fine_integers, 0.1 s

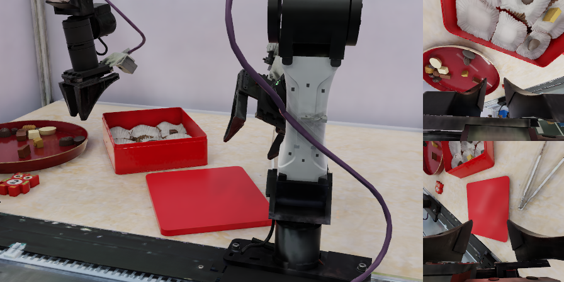R 235 -182 113, 40 62 -68, 45 -78 -44, 86. L 345 224 104, 7 -13 -99, -55 -83 7, 43. Camera -683 -397 435, 90 28 -32, 30 -95 0
23461,-18210,11333,-24041,-4235,-7275,8604,34452,22420,10364,29045,-8710,1643,4250

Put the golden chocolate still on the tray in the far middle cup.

23450,-18206,11327,-24012,-4255,-7291,8585,35139,26517,10916,29147,-8451,2835,4338
